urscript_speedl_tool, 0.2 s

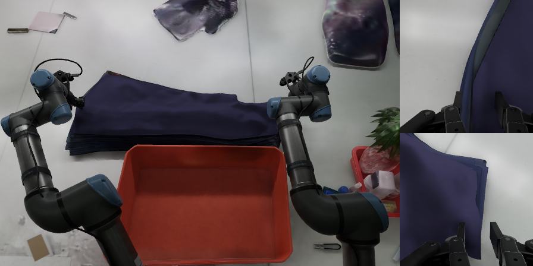R 384 1174 745, -14 98 16, 85 4 53, 31. L -554 1161 742, 0 97 24, 100 -2 8, 40. Camera 1277, 0 88 47, 100 0 0

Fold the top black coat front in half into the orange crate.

speedl(in_tool([0.000, 0.000, 0.000, 0.00, 0.00, 0.00]), a=5) # right
rq_move(167) # right
speedl(in_tool([0.000, 0.002, 0.000, 0.00, 0.00, 0.00]), a=5) # left
rq_move(137) # left
